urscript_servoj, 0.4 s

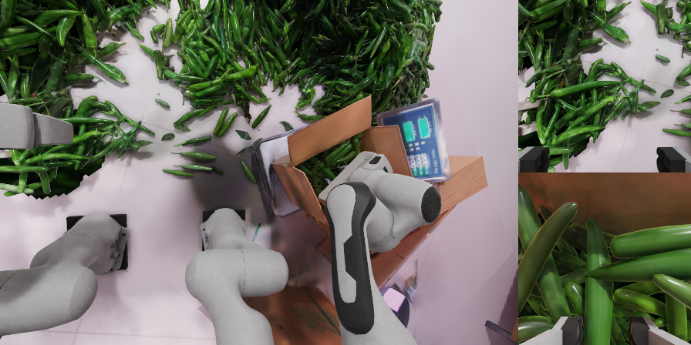R joints -5 -32 -49 -152 -24 128 -35, 239 -529 269, 7 5 -100, 70 -71 1, 33. L joints -1 -38 0 -159 -1 120 45, 326 208 310, -2 -1 -100, -2 -100 1, 78. Camera 307 -121 826, -11 -28 -96, 4 -96 27
servoj([-0.0941, -0.5558, -0.8594, -2.6550, -0.4146, 2.2363, -0.6090]) # right
rq_move(148) # right
servoj([-0.0182, -0.6658, -0.0031, -2.7757, -0.0109, 2.0916, 0.7885]) # left
rq_move(0) # left

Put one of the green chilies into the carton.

servoj([-0.0930, -0.6269, -0.7995, -2.5853, -0.3918, 2.0878, -0.6086]) # right
rq_move(144) # right
